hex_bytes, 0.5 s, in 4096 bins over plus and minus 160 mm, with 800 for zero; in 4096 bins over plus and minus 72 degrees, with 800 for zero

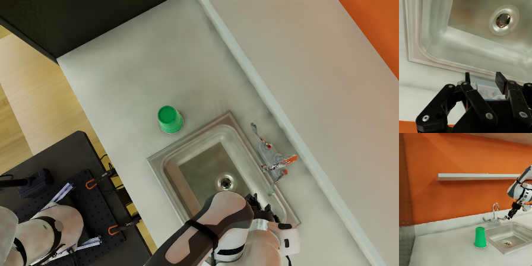R 194 757 -112, 25 91 32, -78 0 63, 49. Camera 965, 0 99 14, 100 0 0

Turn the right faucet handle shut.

63F77D9097F27F67EB6F8
